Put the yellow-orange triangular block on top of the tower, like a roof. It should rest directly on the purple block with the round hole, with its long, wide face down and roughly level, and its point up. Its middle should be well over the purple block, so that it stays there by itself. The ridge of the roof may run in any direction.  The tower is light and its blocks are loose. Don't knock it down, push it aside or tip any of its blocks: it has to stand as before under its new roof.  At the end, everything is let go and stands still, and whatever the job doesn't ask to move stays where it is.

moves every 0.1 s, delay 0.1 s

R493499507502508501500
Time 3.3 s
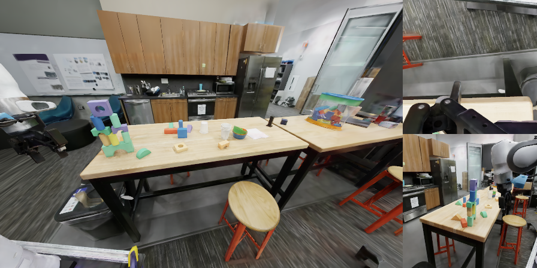C530 R364577326523596487403522492084e370492218

R486497513503516502500
R475495524505523503500
R468492533505526503500
R475493529503520502500
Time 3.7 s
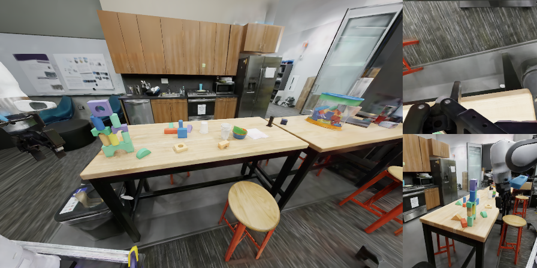C530 R361577328520597488402520506084e370490220

R473493532503520502500
R471492535503522502500
R466491539505526502500
R464490542505527501500
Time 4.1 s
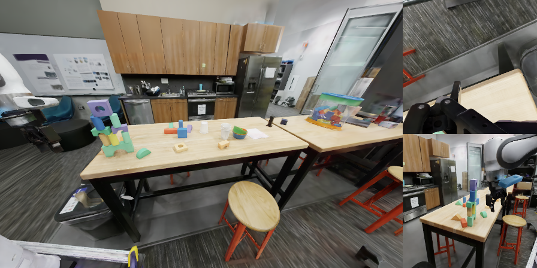C530 R353575336516598489406518527084e366486228

R473493533503520501500
R473493534503521501500
R472493537504523501500
R468492542505526501500
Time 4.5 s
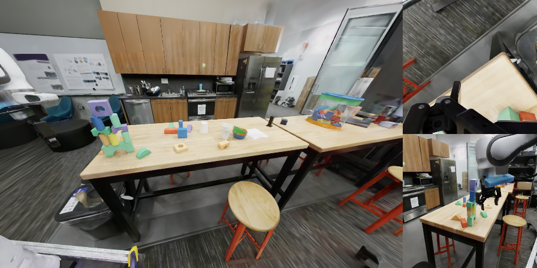C530 R346574345513599490414516548084e362483236

R466492545505527501500
R466492547505528501500
R467493549505528500500
R469493550505528500500
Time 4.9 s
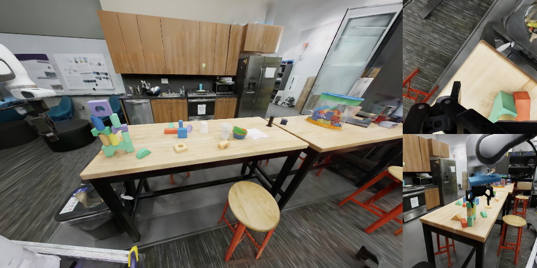C530 R337572356512599494429513570084e359480246

R471493552505528499500
R475494554505528498500
R478494555504528497500
R480495556504528497500
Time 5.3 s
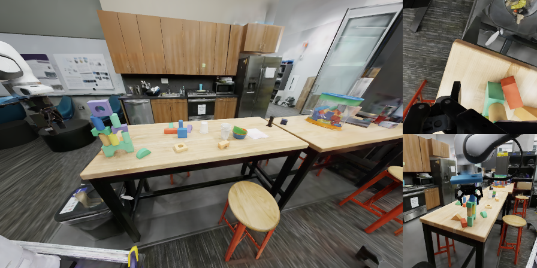C530 R329571369512599497452509587084e358479259

R482496558504528497500
R486497544502520499500
R489498544501520499500
R492497545501522498500
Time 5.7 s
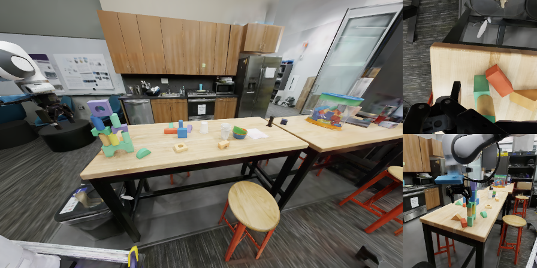C530 R325571382515599499474505596084e361478275

R494496535501518498500
R495497538500519498500
R498498540500520497500
R499497534500517497500
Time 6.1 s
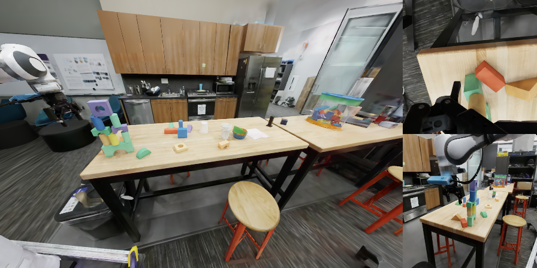C530 R324571392517598498493503600084e365481288

R498499533500517498500
R499499529500515498500
R500498527500514497500
R501498524499513498500
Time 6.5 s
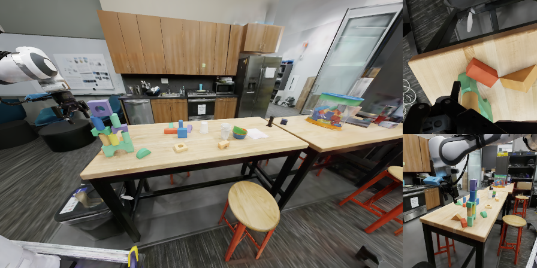C530 R325571401520598497509501600084e368484299

R501498520499510498500
R502498517499510498500
R502498515500510497500
R502497514500511497500
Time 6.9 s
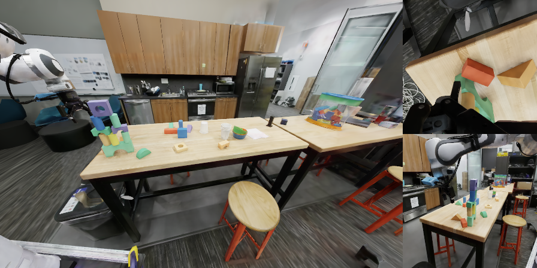C530 R326572406521598495519501598084e369488305

R503497513500511497500
R503497513500511497500
R503497512500509497500
R502497509500507498500
